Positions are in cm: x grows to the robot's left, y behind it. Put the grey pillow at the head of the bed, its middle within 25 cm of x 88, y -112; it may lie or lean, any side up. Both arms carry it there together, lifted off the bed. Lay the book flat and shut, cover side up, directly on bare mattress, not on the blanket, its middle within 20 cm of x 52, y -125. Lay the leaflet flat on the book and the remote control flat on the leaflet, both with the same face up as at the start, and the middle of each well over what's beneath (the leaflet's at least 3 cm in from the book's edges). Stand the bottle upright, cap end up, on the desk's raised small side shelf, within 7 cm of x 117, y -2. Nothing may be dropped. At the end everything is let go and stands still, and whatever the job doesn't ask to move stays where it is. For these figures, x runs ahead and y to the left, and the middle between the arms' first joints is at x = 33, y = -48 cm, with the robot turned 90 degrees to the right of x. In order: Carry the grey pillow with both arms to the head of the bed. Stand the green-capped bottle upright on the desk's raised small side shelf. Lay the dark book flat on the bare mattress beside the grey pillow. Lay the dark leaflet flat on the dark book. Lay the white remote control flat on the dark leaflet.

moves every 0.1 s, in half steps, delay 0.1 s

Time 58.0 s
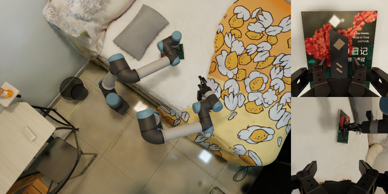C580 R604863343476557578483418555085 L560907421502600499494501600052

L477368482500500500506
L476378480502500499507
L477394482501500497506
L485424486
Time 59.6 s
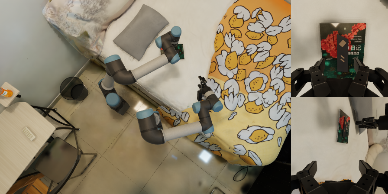C580 R604863343476557578483418555085 L556885418503600499494501600060

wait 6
L482500498501492502500
L464496498501486502500
L412482493500468500500
L365468491500450500500
L312454489500432500500
L275446488500418500500
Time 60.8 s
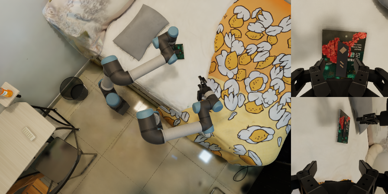C580 R604863343476557578483418555085 L548884417502600500483501599060

L251440485500410500500
L237438483500406500500
L231438480500404500500
L228438480498402501500
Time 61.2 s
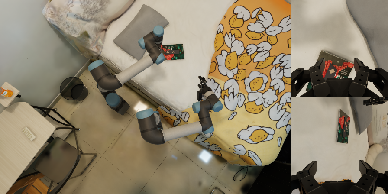C580 R604863343476557578483418555085 L524878416502600500454501589060

L227438478498400501500
L224440475498398501500
L225442469500394500500
L225444462500392500500
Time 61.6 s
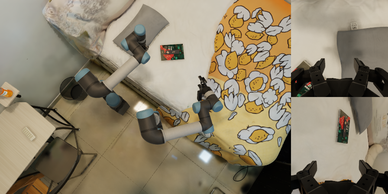C580 R604863343476557578483418555085 L488869414502600501419501559060

L227448454500386500500
L227452446500382500500
L230458437500376500500
L231462429498372501500
